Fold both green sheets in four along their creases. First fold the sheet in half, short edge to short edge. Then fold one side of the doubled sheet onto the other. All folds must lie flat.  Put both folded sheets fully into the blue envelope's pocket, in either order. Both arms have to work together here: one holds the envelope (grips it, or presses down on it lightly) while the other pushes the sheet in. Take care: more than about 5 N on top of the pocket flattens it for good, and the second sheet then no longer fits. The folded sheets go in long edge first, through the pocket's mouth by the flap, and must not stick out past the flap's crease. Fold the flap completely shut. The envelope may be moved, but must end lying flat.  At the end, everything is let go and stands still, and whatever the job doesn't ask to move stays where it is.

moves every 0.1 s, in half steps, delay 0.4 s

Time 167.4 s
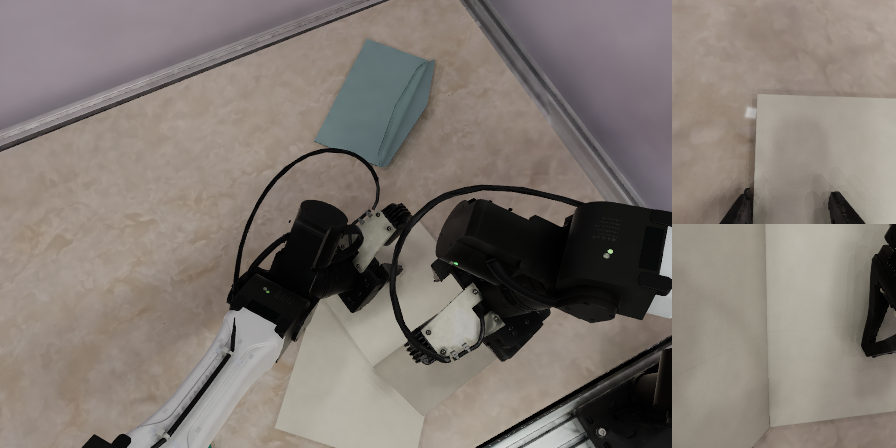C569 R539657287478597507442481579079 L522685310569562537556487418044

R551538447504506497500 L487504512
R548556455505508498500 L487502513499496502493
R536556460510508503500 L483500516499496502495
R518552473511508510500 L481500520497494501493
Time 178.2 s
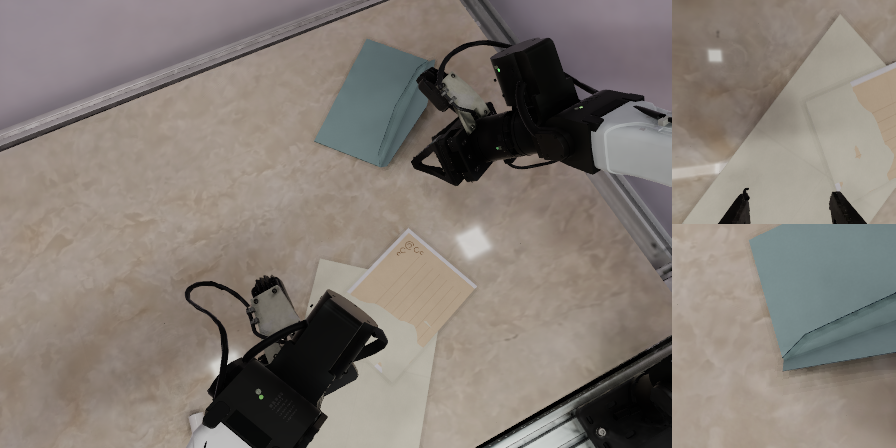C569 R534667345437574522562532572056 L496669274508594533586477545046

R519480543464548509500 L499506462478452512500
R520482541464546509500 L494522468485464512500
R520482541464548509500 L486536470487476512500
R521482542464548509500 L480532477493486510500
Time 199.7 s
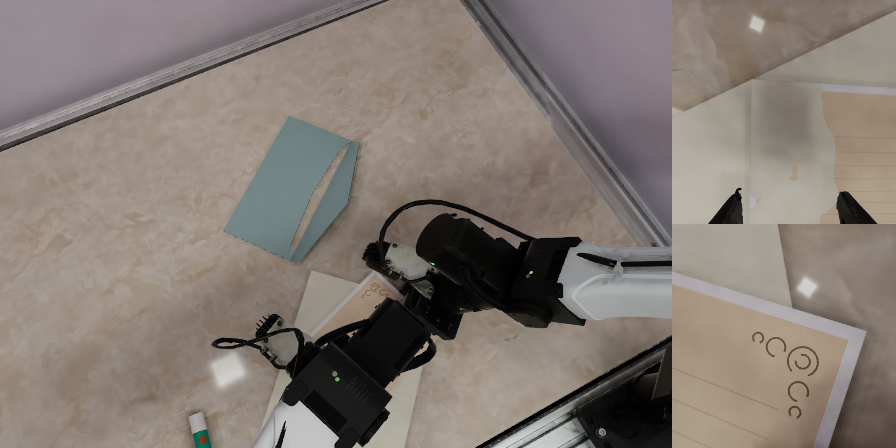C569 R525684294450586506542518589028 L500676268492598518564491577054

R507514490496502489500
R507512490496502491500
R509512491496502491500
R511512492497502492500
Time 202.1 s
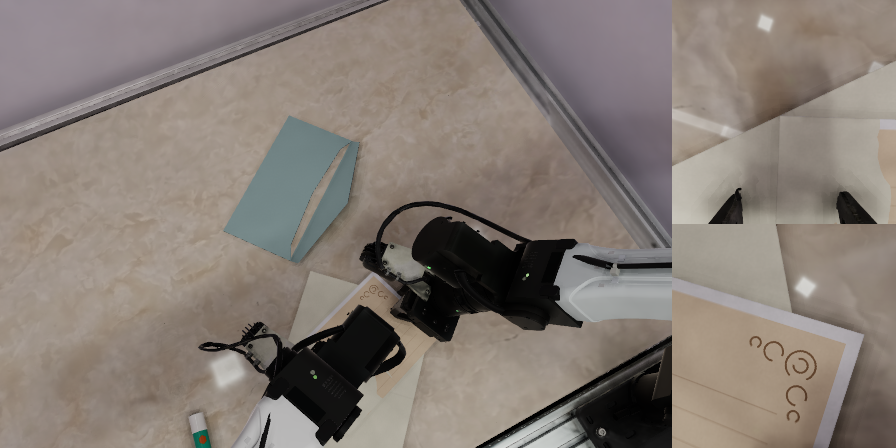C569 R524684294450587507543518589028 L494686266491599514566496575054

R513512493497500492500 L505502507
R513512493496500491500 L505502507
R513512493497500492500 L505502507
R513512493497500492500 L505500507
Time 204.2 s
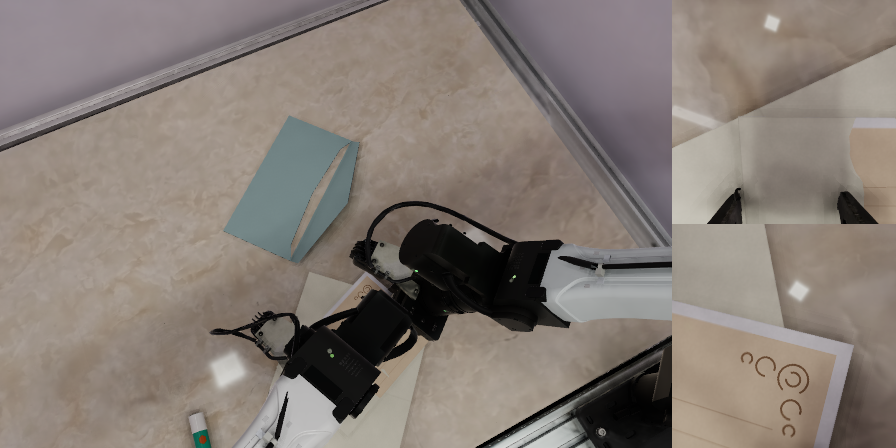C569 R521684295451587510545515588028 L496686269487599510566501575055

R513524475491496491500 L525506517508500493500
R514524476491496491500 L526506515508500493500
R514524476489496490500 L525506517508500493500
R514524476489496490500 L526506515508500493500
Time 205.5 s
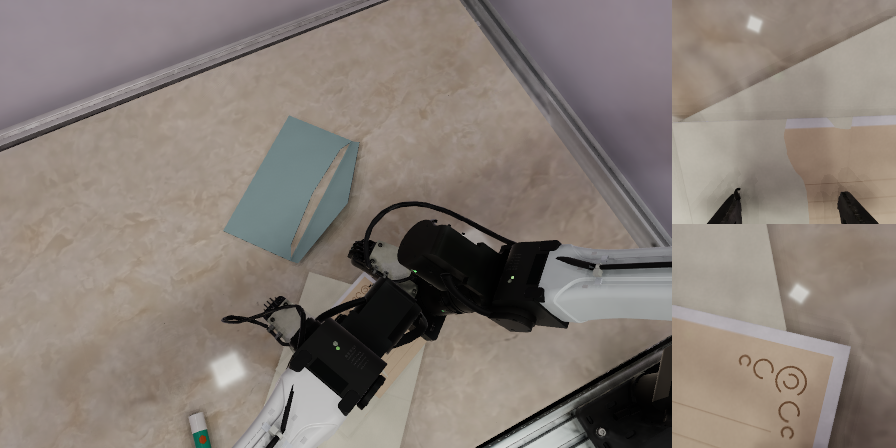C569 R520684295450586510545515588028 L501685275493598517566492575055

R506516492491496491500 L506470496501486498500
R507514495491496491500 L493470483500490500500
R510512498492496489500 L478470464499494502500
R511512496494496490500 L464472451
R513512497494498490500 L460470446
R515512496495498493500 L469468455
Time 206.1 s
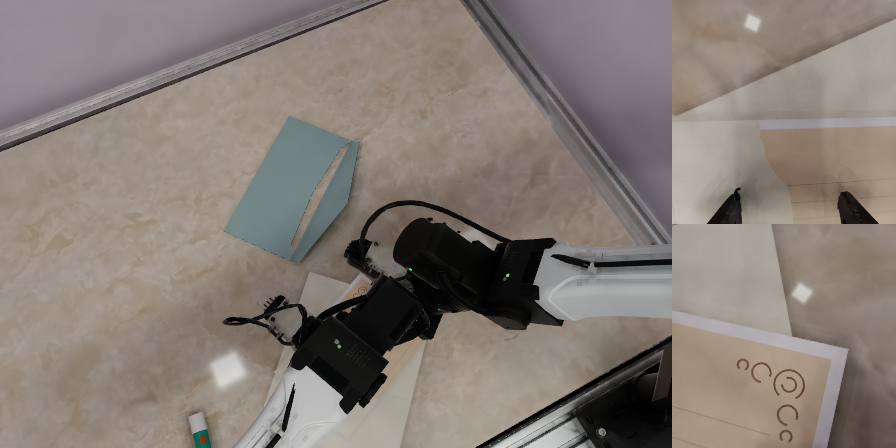C569 R519684295450586509544516588028 L502685276494598518562490577055

R514512498495498493500 L482470473
R515512496495498493500 L489474481
R515512496495498493500 L492476485
R515512496496498491500 L490480484
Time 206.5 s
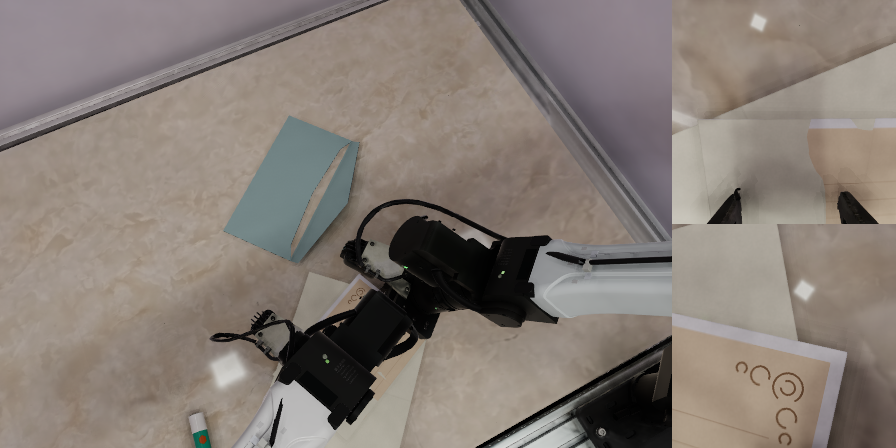C569 R518684295451587508544517588028 L497685270492598516562492578055

R514512498496500491500 L490484484
R514512498497500492500 L490488484
R514512498497500492500 L490490484
R515512496497500492500 L490494484
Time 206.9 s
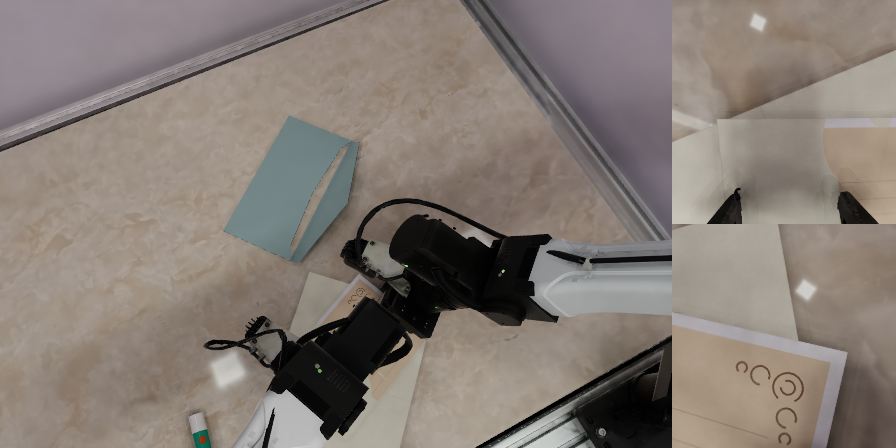C569 R518684295450587507543517589028 L496685269493598517561491578055

R514512498497500492500 L490498484
R514512498497500492500 L490502484
R514512498497500492500 L490506484
R514512498497500492500 L490510484
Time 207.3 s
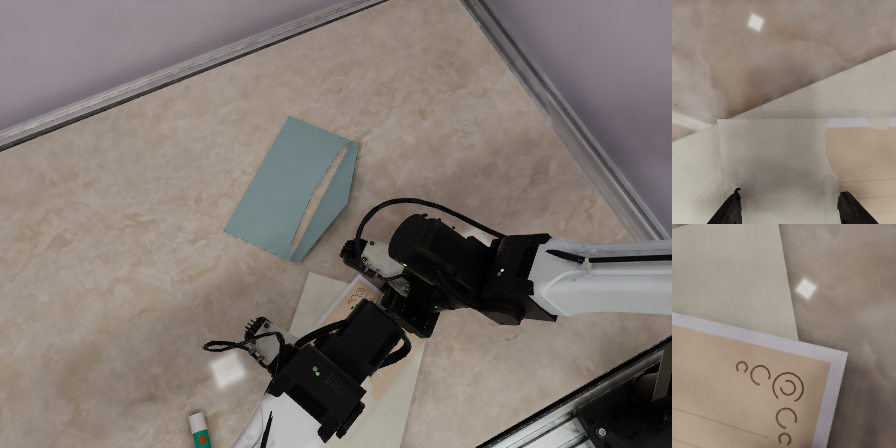C569 R518684295451587507543517589028 L496685269493598518561490578055

R514512498497500492500 L490508484
R514512498497500492500 L490508484
R514512498497500492500 L490508484
R514512498497500492500 L490508484
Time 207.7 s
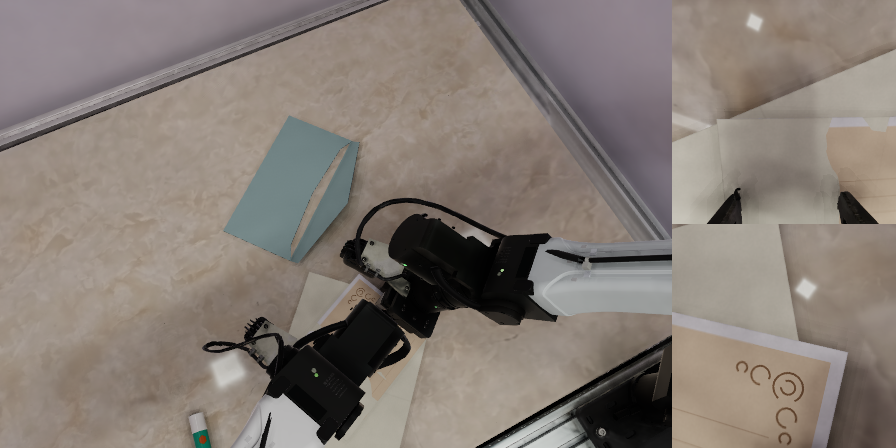C569 R518684295451587507543517589028 L496685269494598518561489578055

R514512498497500492500 L490508484
R514512498497500492500 L490508484
R514512498497500492500 L490508484
R514512498496500494500 L490508484
R514512498496500494500 L488500485498496504500
R514512498497500492500 L484490487498494504500
R514512498497500492500 L480482490498490504500
R515512496497500492500 L477474493496490503500
R514512498497500492500 L475472483496490504500
R514512498497500492500 L471472477496492504500
R514512498497500492500 L467472472496494503500
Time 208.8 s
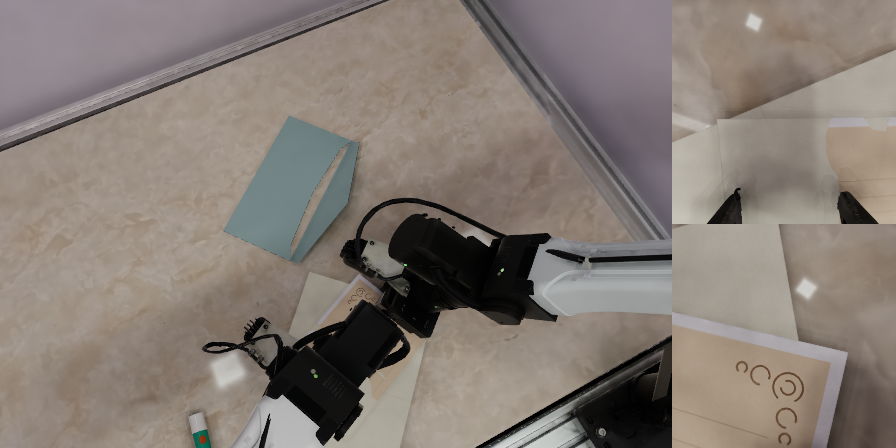C569 R518684295451587507543518589028 L496685269494598519561489578055

R515512496497500492500 L464472469498494504500
R514512498497500492500 L465474471498496504500
R515512496497500492500 L476478481
R514512498497500492500 L484476492
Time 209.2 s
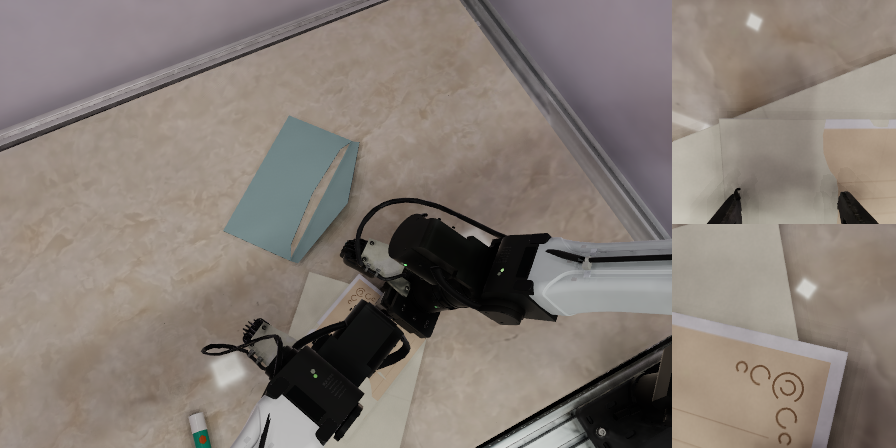C569 R518684295451587507543518589028 L496685269494598519559489580055

R514512498497500492500 L484480492
R514512498497500492500 L484482492
R515512496497500492500 L484484492
R514512498497500492500 L483488494
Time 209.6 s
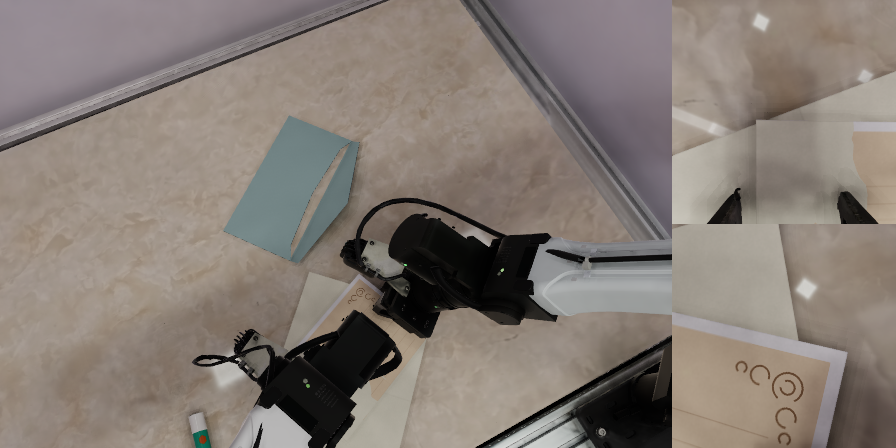C569 R518684295451587507543518589028 L493685266492598517559491580055

R514512498497500492500 L484490492
R515512496497500492500 L484494492
R514512498497500492500 L484496492
R514512498497500492500 L484500492
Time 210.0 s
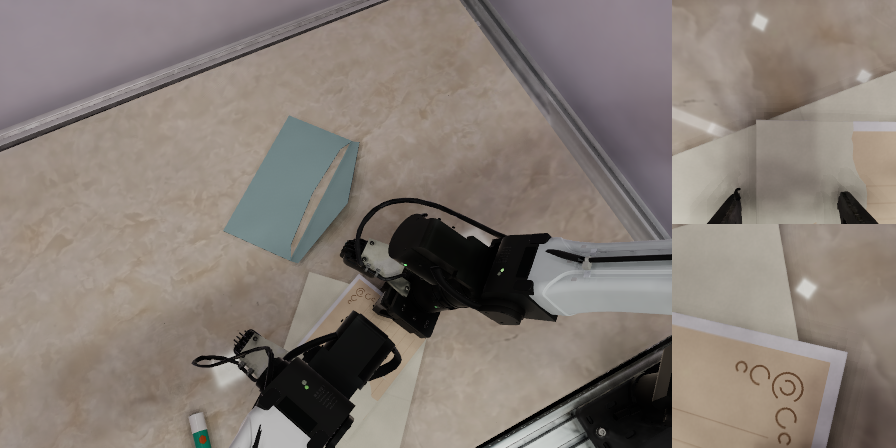C569 R518684295451587507543518589028 L493685266493598517559490580055

R515512496497500492500 L484502492
R514512498497500492500 L484502492
R514512498497500492500 L484502492
R514512498497500492500 L484502492
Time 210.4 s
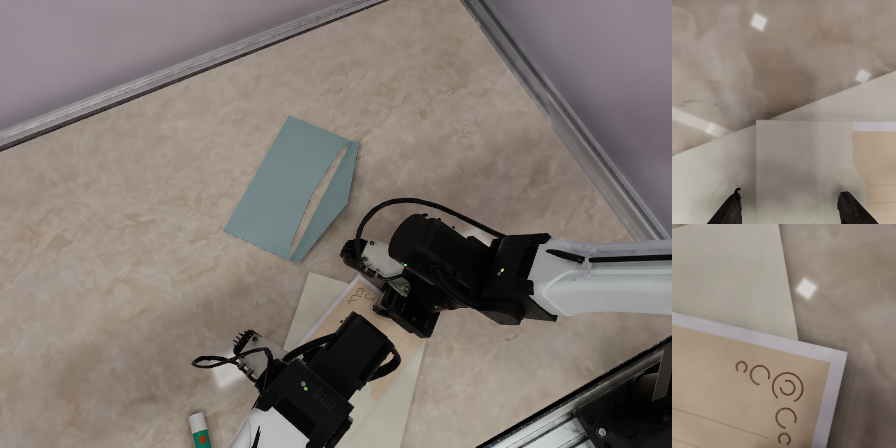C569 R518684295451587507543518589028 L493685266493598518559490580055

R514512498497500492500 L483502494
R515512496497500492500 L484502492
R514512498497500492500 L484502492
R514512498497500492500 L484502492
R514512498497500492500 L483502494
R512512495497500492500 L487502498
R511514492497500492500 L490502502
R509514491497500492500 L495502506
R507514490497500492500 L499502511
R507516490497500492500 L502502514
R505516489497500492500 L504502515500496500500
R506516487497500492500 L504502515
R508516488497500492500 L505502516
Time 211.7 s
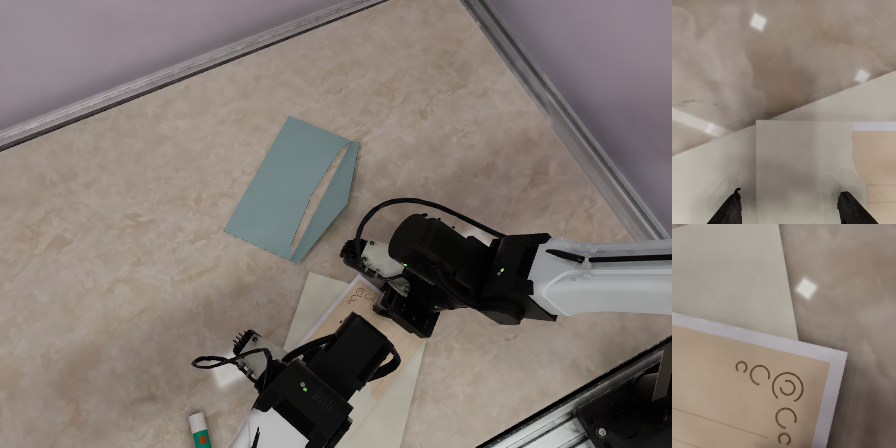C569 R518684295451587507543518589028 L494685266493598518559490580055

R508516488497500492500 L509502522
R509516487497500492500 L512500526
R509516487497500492500 L512500526506496496500
R509516487496500494500 L512500524507496495500
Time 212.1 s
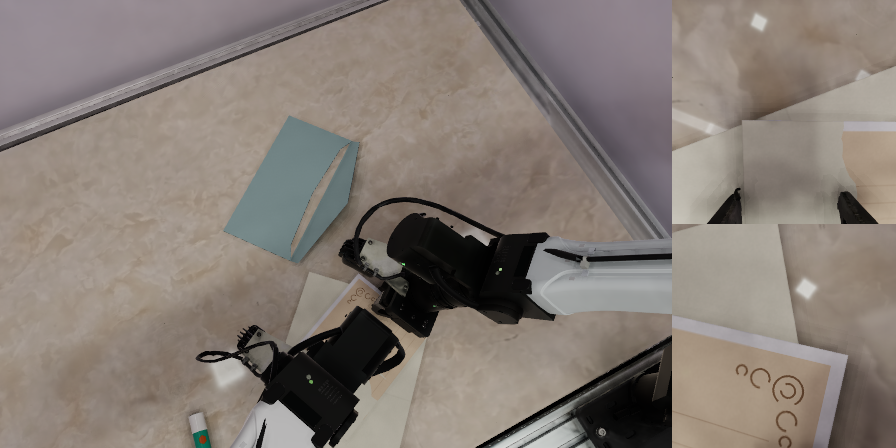C569 R518684295451587507543517589028 L494685267492598517559491580055

R509516487496500494500 L512498524510496494500
R509516487496500494500 L512498524510496494500
R509516487496500494500 L512498524510496494500
R509516487496500494500 L512498524510496494500
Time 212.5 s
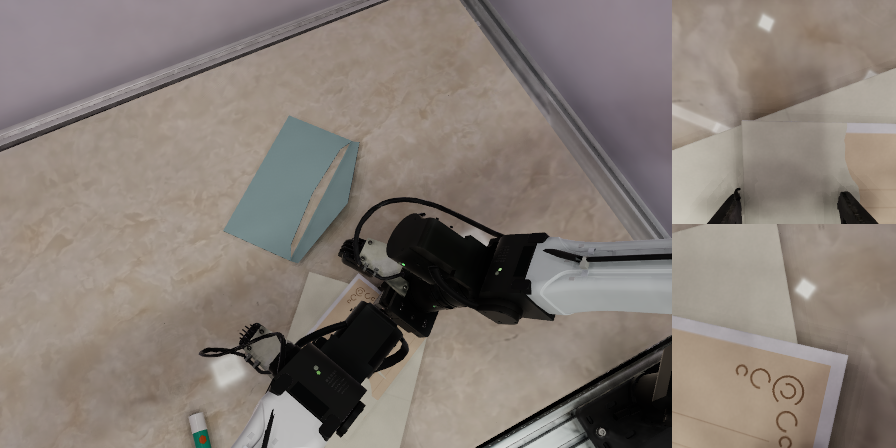C569 R518684295451587507543517589028 L495686267490598514559494580055

R509516487496500494500 L512498524510496494500
R509516487496500494500 L512498524510496494500
R509516487496500494500 L516494530511496492500
R509516487496500494500 L522488536513496491500
R509516487496500494500 L523484539513496491500
R509516487496500494500 L523478539513496491500
R509516487496500494500 L525474539513496491500
R509516487496500494500 L526470542514496489500
R509516487496500494500 L528454543517496488500
R510516485495500493500 L528438546517496488500
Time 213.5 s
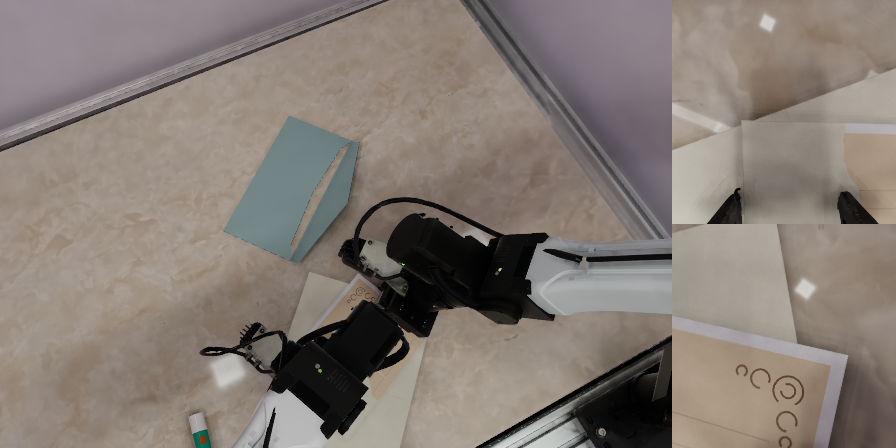C569 R518684295451587507543517589028 L495686267489599514559495580055

R510516485491500496500 L528428546518496487500
R509516487486500497500 L530422547521496486500
R510514485482498500496 L530422547522496484500
R510514485477498502500 L530424547524496483500
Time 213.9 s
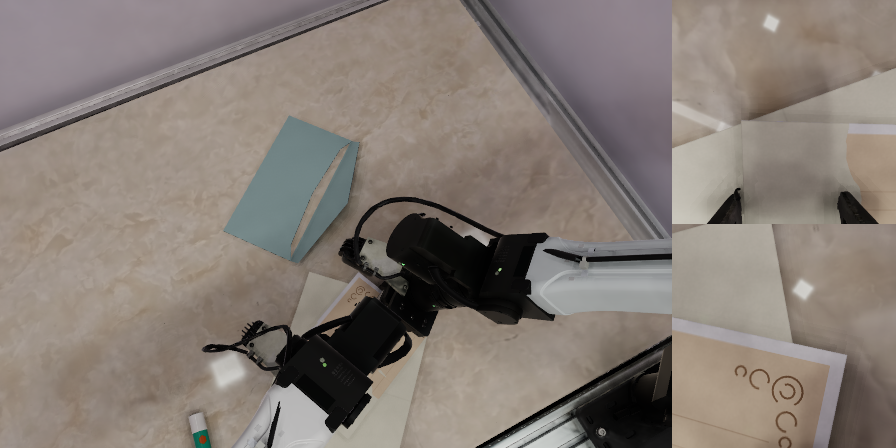C569 R518684295451587508544516588028 L495686268488599512559497581055

R508514479474496503494 L530420547524496483500
R507514477473494504500 L529422544524496483500
R508514475473494504495 L532416548525498481500
R507514477473494504500 L534414548525498481500
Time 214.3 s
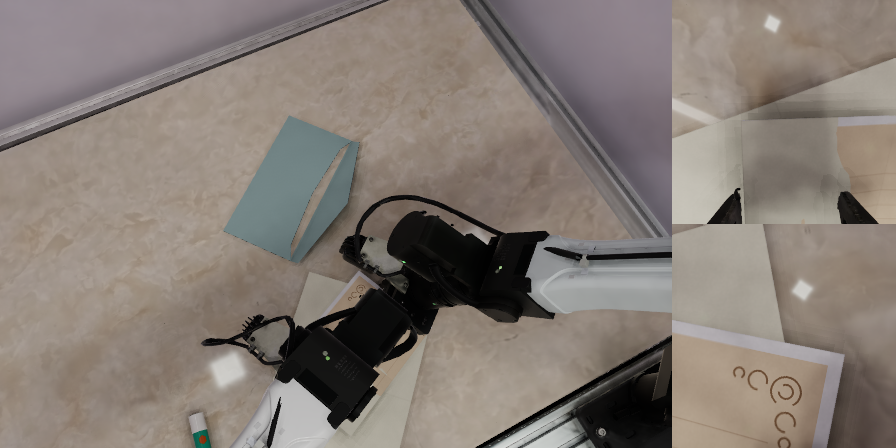C569 R518684296451587508545517588026 L496681269488599512559498581055

R507514477474494503500 L535414551525498481500
R508514475476494504500 L535418551525498481500
R508514475479494501500 L529432544523498485500
R508516475482494500495 L524448537520498488500
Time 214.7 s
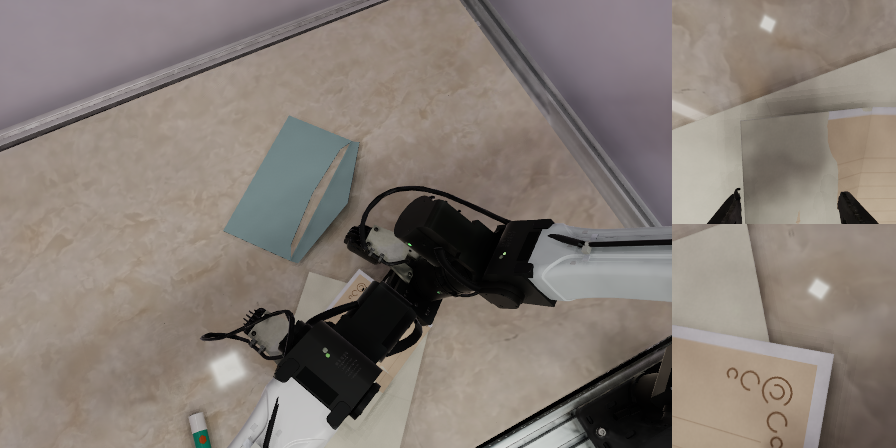C569 R518684298448585502545525586020 L497677270489598514559495581055

R508516475482494500495 L520460530516498490500
R508514475482492500500 L519462530514498489500
R506514474482492500500 L517464529513498491500
R510514480486494497500 L512466520509498496500
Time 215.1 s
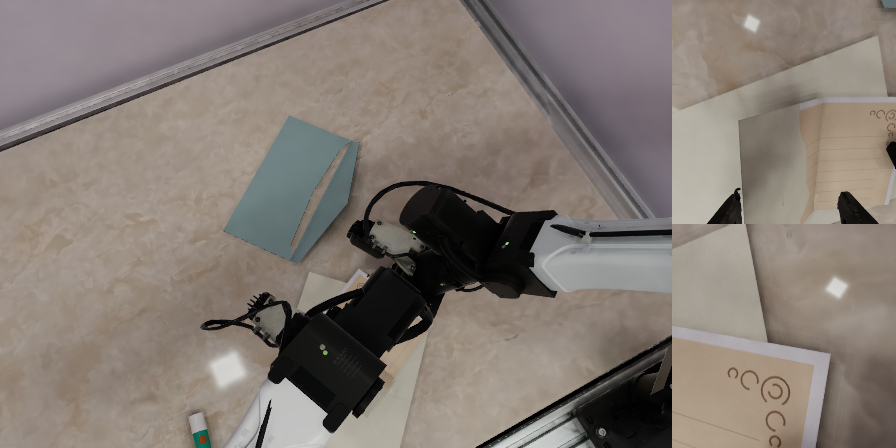C569 R519684298445584497544532584019 L500669274494598520559487580055

R513514484486496497500 L505470512506496496500
R516514490485498499500 L498474504505496498500
R515514492487498498500 L489480495
R516514490491498496500 L490480493
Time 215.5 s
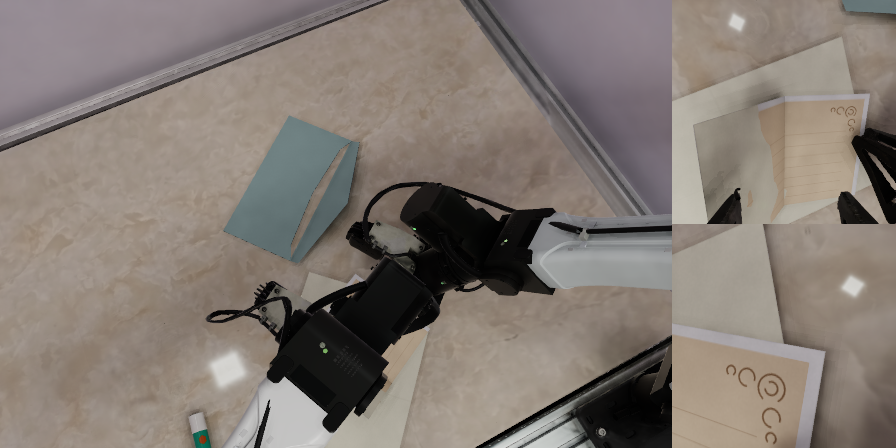C569 R518684296443582491541538583015 L503666278499597525558480579055

R516514490494498495500 L490480493
R516516490495498493500 L490478493
R515516492495498493500 L489478495
R515514492496498494500 L491476496
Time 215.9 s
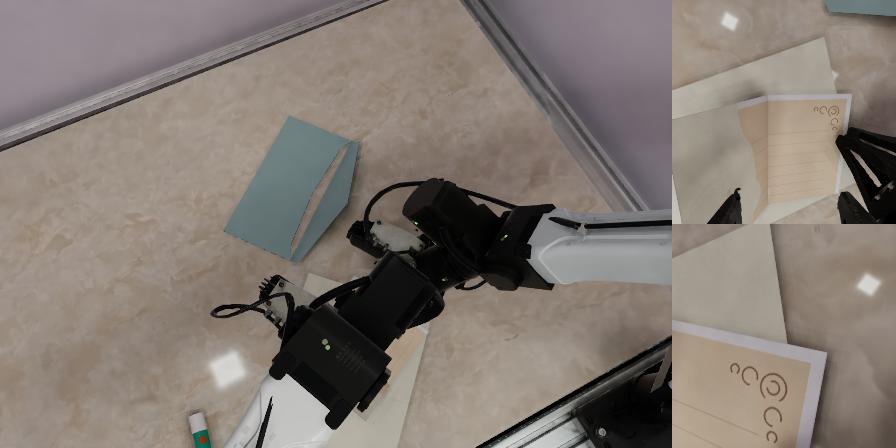C569 R518684296441580486540543581015 L504665280500596527557478579055

R515516492497498492500 L493474496
R515516492497500492500 L495474497
R515516492497500492500 L496480498
R515516492497500492500 L497492496
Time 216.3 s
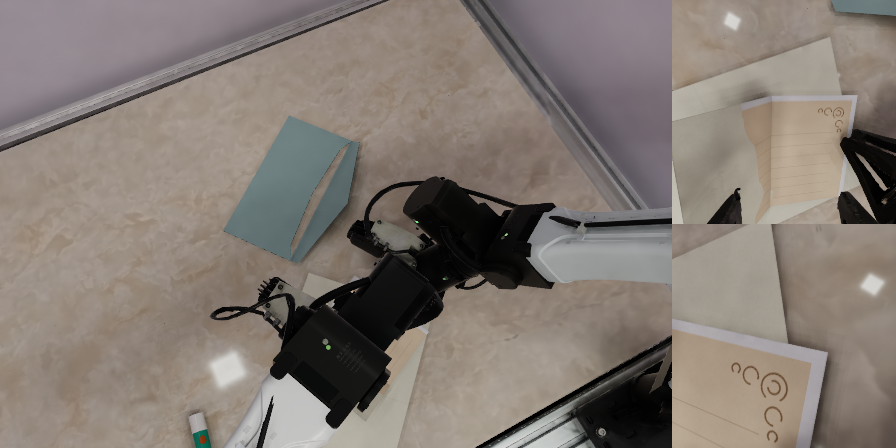C569 R518684296441579485539544581015 L504666279499596526557479580055

R515516492497500492500 L497502496
R515514492497500492500 L499508497
R515516492497500492500 L501506498
R515514492497500492500 L502506501
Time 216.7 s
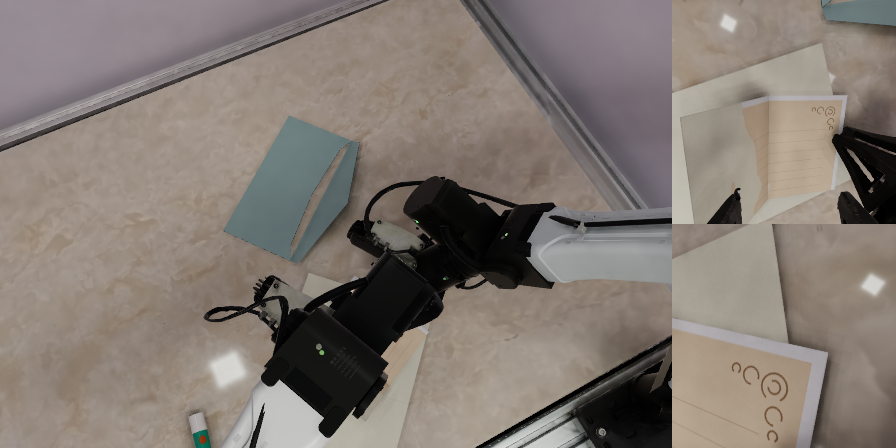C569 R518684296441579485539544581015 L503662279500596529556476579055

R515516492497500492500 L502506501
R515516492497500492500 L502506501
R515516492497500492500 L504506502
R515516492497500492500 L504506502
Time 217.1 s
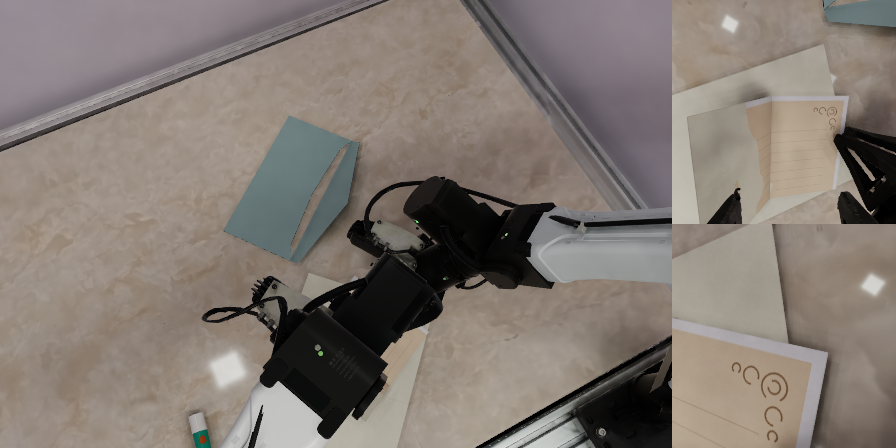C569 R518684296441579485539544581015 L503662279499596528556477580055

R515516492497500492500 L501506503
R515516492497500492500 L501504503
R515516492497500492500 L501504503
R515514492497500492500 L504504502
R515516492497500492500 L504504502
R515516492497500492500 L504504502
R515516492497500492500 L501504503
R515514492497500492500 L496506496
R517514493497500492500 L490506488
R519514494497500492500 L487508482
R518512496497500492500 L482500478504500497500
R520512496497500492500 L485476481508500493500
R520510496497500492500 L488458487514500489500
R520510496497500492500 L493454492515500488500
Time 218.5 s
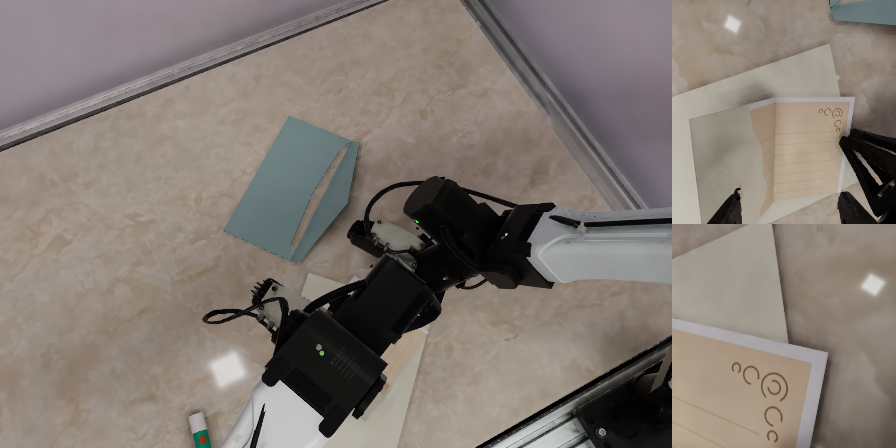C569 R518684296441579485539544581015 L502665278498597526556480580055

R521510499497500492500 L490466488513500488500
R521510499497500492500 L486488484511500492500
R519510498497500492500 L481506479508500493500
R518510500497502492500 L479516478508500493500
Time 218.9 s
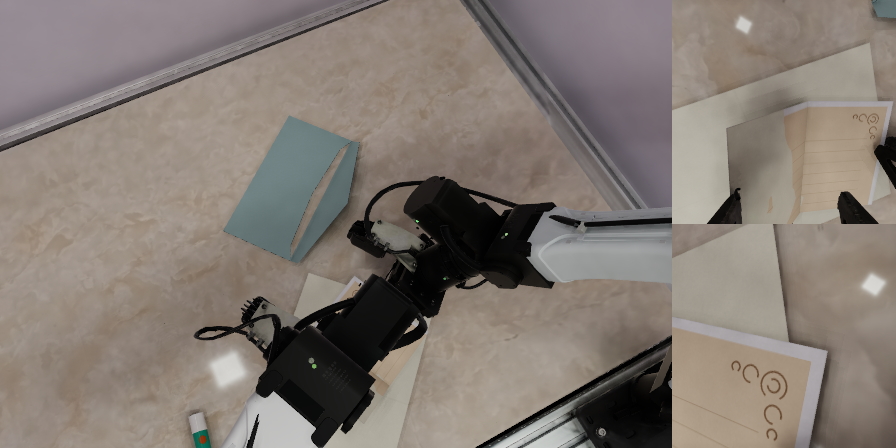C569 R518684296441579485538544581015 L499668274496597524557482580055

R516510499500502491500 L481516479508500493500
R515508501499502493500 L487528487512500490500
R513508500499502493500 L490540493514500489500
R513508500499502493500 L507530513519500485500
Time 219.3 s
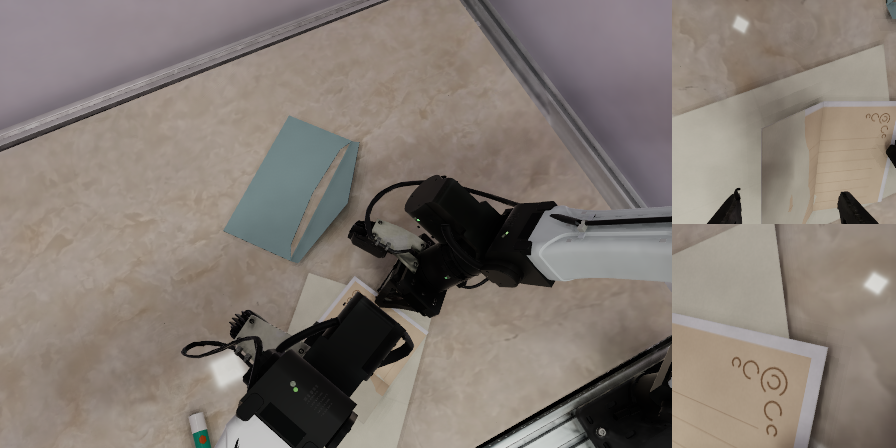C569 R518684296441579484538545581015 L496669270497597525557481580055

R513508500499502493500 L524514532524500483500
R513508500501502494500 L542482555530500481500
R513508500499502493500 L549468563530500484500
R513508500499502493500 L539458551530498488500
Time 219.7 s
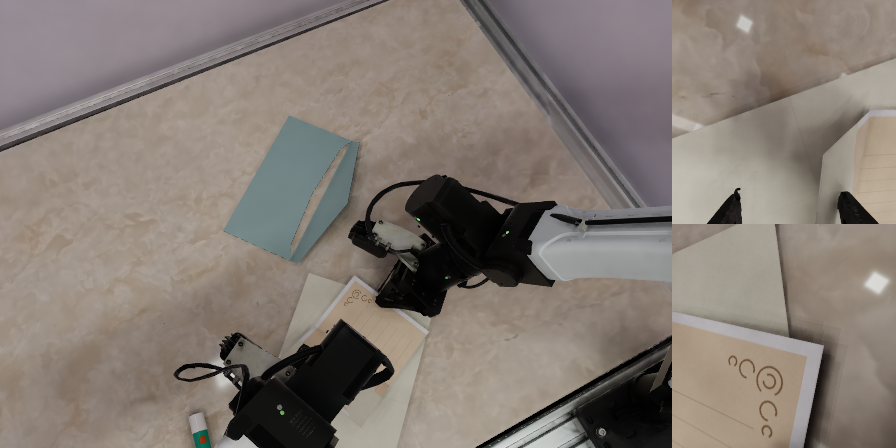C569 R518684296441579484538545581015 L492678265497597525557481580055

R512508499499502493500 L535448547531496491500
R512508499501502494500 L532446539536494491495
R512508499501502494500 L532440534543492490495
R512506499501502494500 L540432545544488493500
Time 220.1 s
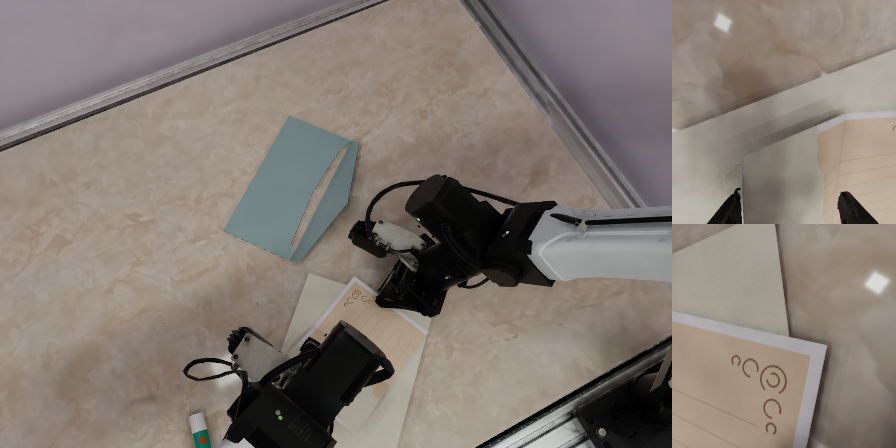C569 R518684296441579484538545581014 L496678270503594534555470578055

R512506499501502494500 L544430551542486497500
R512506499499502493500 L546434559537484503500
R511506496499502493500 L550444565532484507500
R511506496499502493500 L539478556523482516500
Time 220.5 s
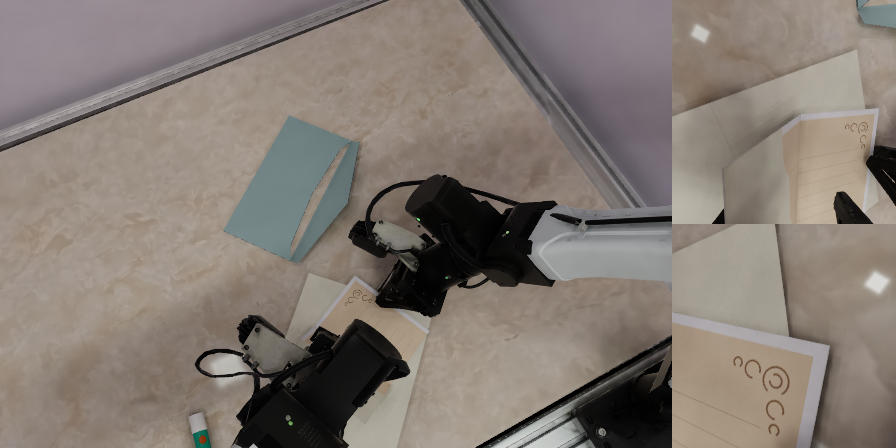C569 R518684296441579483538545581014 L499675275503589546553459574051

R511506496499502493500 L522506536515480523500
R511506496499502493500 L510516525507484521500
R511506496499502493500 L506512519505490516500
R521480508499502493500 L507504521504494509500
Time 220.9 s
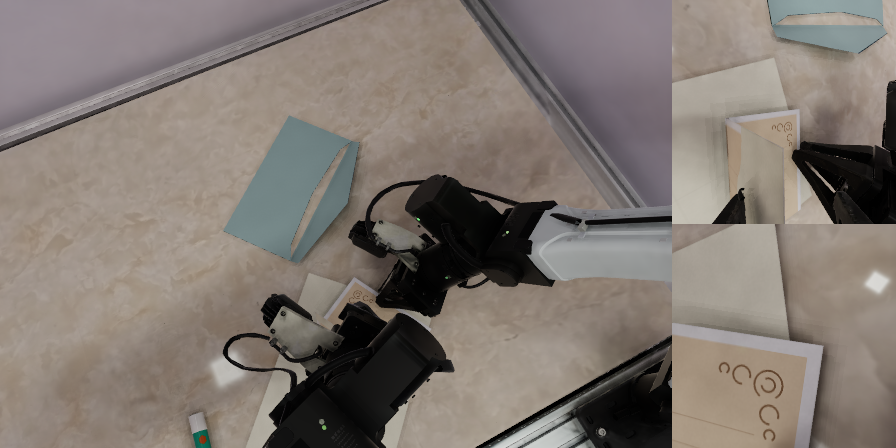C569 R518684296441579483538545581014 L508664284502579562549445568051

R530454520499502493500 L512500526504496506500
R529450522501502494500 L510500521503496504500
R533438541 L504504513
R520424557511498510500 L497508505499498506500
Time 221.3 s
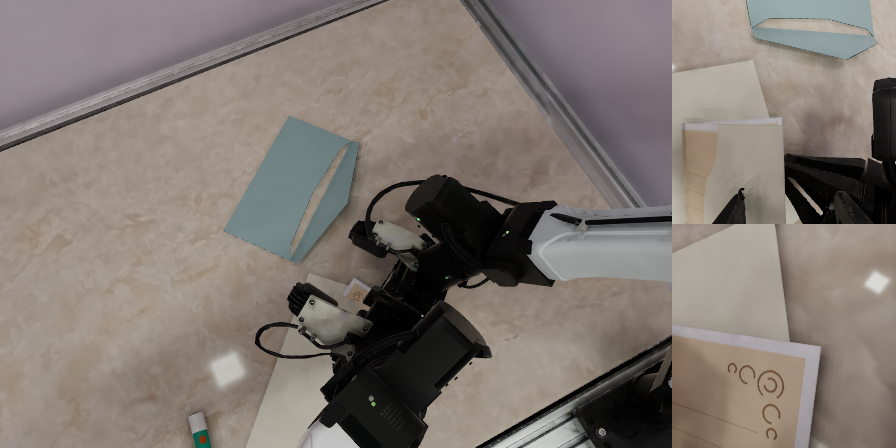C569 R518684296441579483538545581014 L512667289492576564549447569051

R513412572513496518500 L497506505
R498416562514494521500 L499502506
R493424550512492522495 L497504505
R489434539512490522495 L499504506
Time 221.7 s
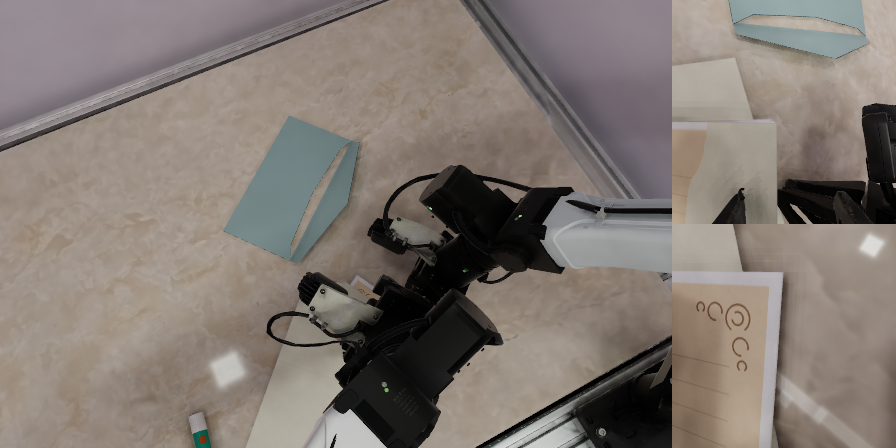C569 R528684297450584480545545577014 L515667292491576565549446569051

R490436542512492522500 L498504508
R487438543513494522500 L499502506
R482438540513494522500 L497502505
R477442537513494522500 L497502505
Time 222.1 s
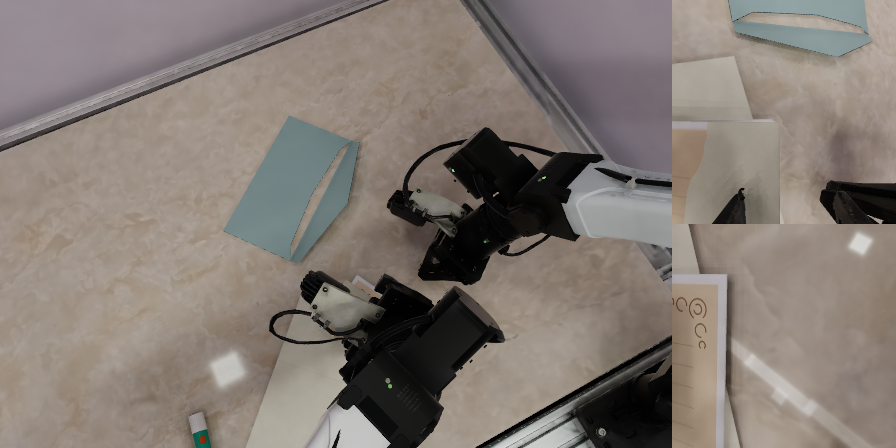C569 R534679304451585481547544577011 L516668293491576565549447569051

R472444533513494522500 L497500505
R470442532515494523500 L499504506
R470440532513496522500 L502508510
R470440532513496522500 L502508510
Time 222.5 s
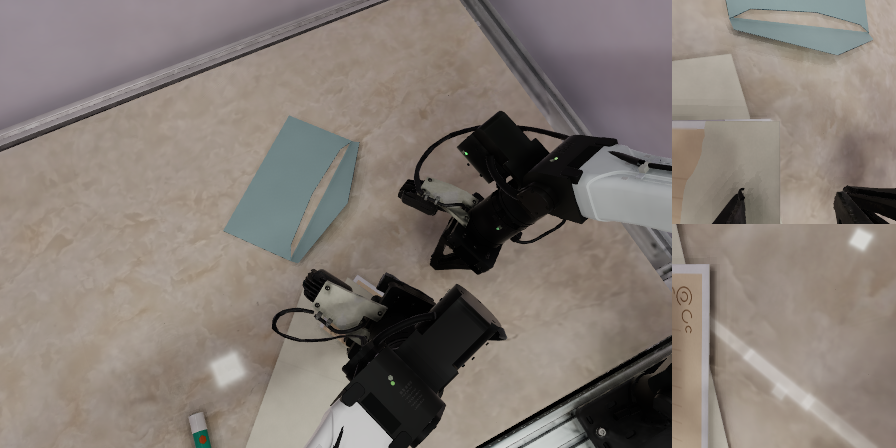C569 R537677307452585480546544577009 L516669294491576565549447569051

R469438534515498523500 L499506506
R469442531515496523500 L496504503
R468444529513498522500 L495498502
R466444528515498523500 L496498503
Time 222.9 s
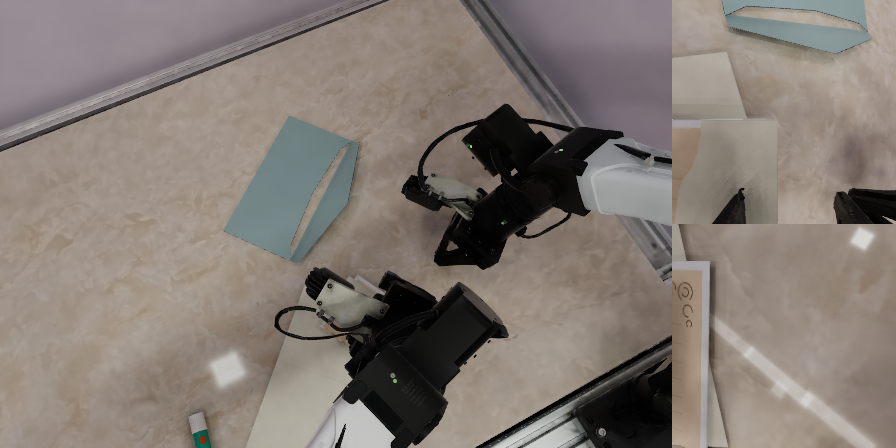C569 R538676308452585479546545577009 L517669295491576565549447569051

R465446529515498523500 L496498503
R466448528515498523500 L496498503
R466448528515498523500
R467450526516498522500
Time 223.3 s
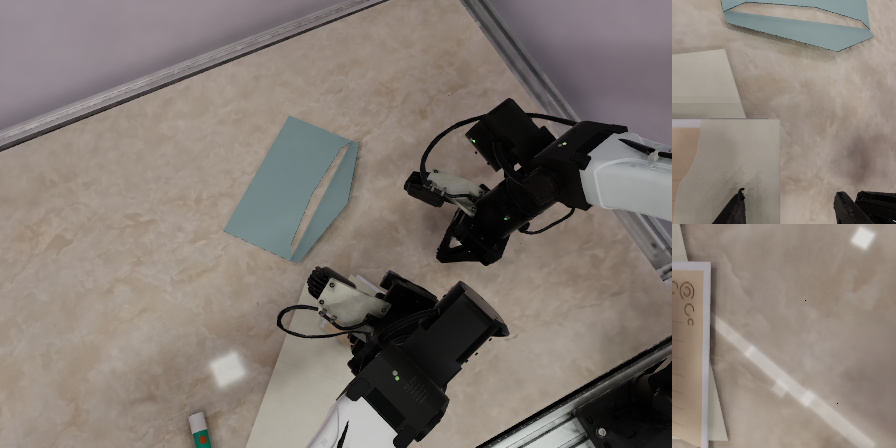C569 R539675309452585479545545577009 L517670295491576565549447569051

R473462522513498518500
R483480516508498511500
R492498507
R498506504
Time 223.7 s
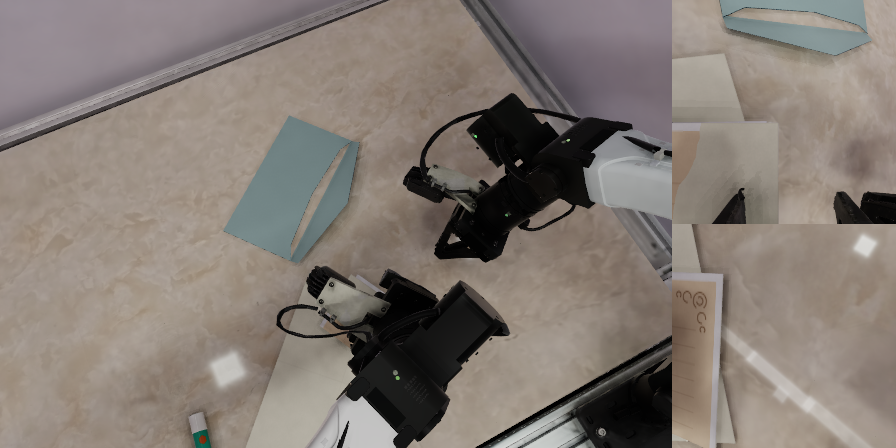C569 R537672310448583480543546578009 L517670295490575565549447569051

R502508501
R503510499
R503510499
R503510499
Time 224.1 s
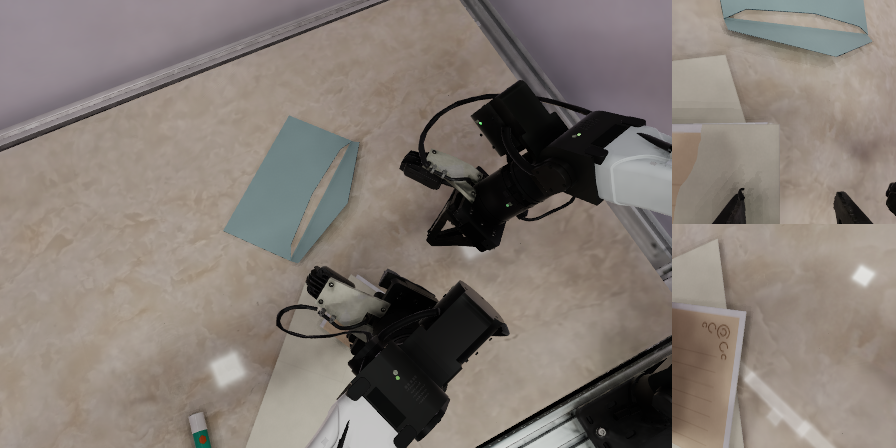C569 R534667312443580484539544580009 L517670295489575565549447569051

R503510499
R503508499
R503504499
hold
hold
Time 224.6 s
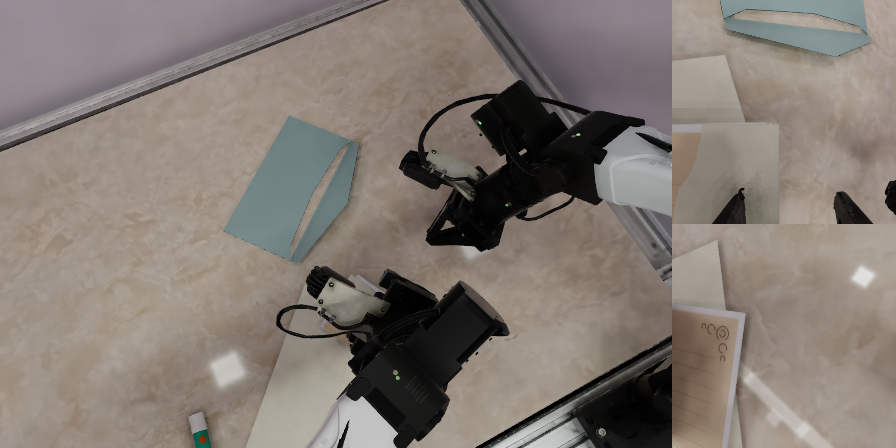C569 R534668312443580484539544581009 L517670295489575565549447569051

L493476487
L483450476
L473428464
L466402456
L469396451504514502500
L475410447504528506500
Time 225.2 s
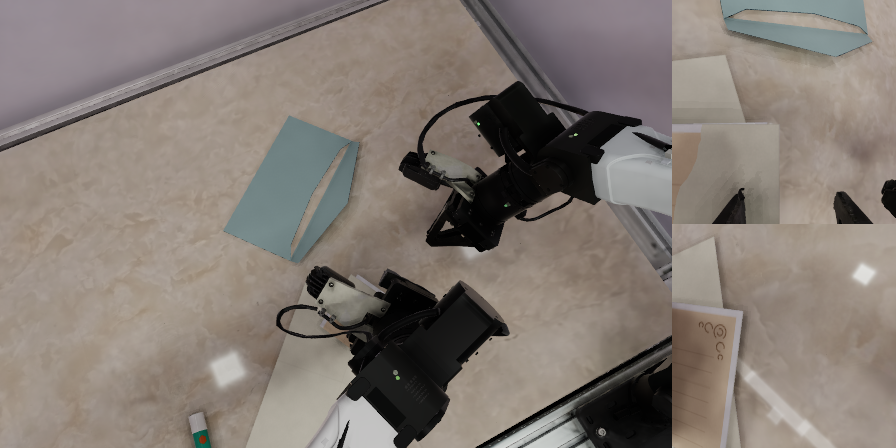C569 R534668312443581483540545580009 L516670295489575565549447569051

R496500494493500496500 L476440441502540514495
R493498487486498497500 L488458445503548517495
R489498481478496495506 L497466447501552516495
R487496473473494495506 L501464449502554514500
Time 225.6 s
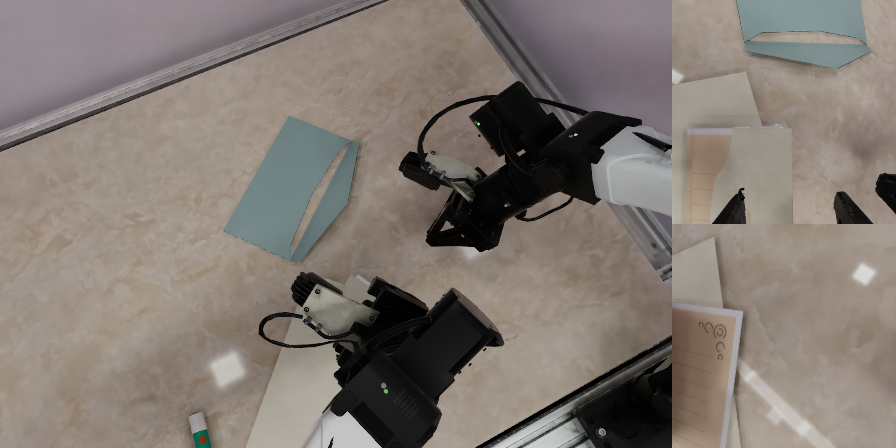C569 R534668312443581483540545580009 L511663290487576564552451570051

R488496467469494495508 L503458450503556513500
R487494460466492496500 L501456449503556513500
R488492458466492496506 L499456448503556513495
R487492455466492496500 L500460446501556512495
